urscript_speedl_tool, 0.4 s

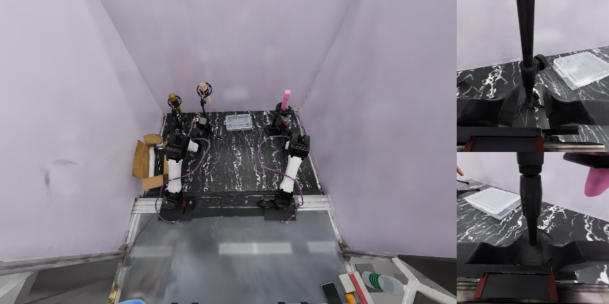R 323 932 759, -57 1 82, 82 2 57, 46. L -173 900 762, 28 1 96, 96 0 -28, 54. Camera 977, -2 87 50, 100 2 0

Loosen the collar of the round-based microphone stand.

speedl(in_tool([0.002, 0.001, 0.000, 0.02, -0.01, 0.00]), a=5) # right
rq_move(255) # right
speedl(in_tool([0.000, 0.000, 0.000, 0.00, 0.00, 0.00]), a=5) # left
rq_move(95) # left
